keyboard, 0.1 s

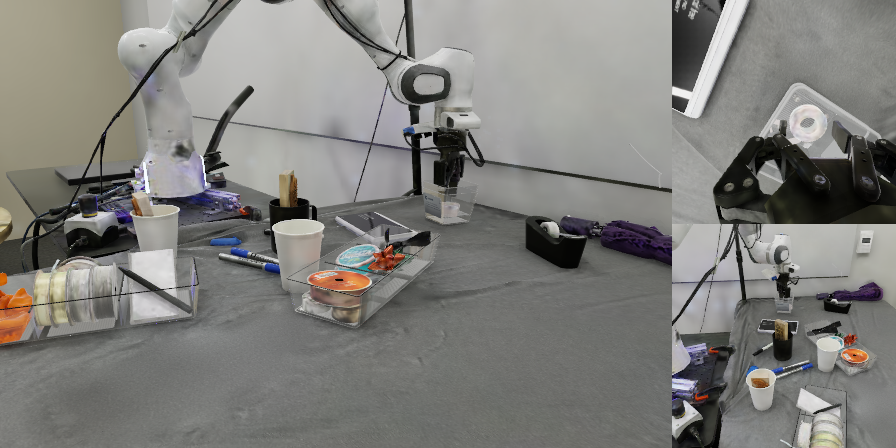R 280 291 1211, -1 100 -1, 56 1 83, 59. Camera 353, 0 29 96, 100 0 0

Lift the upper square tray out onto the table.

> a3 r8 z9
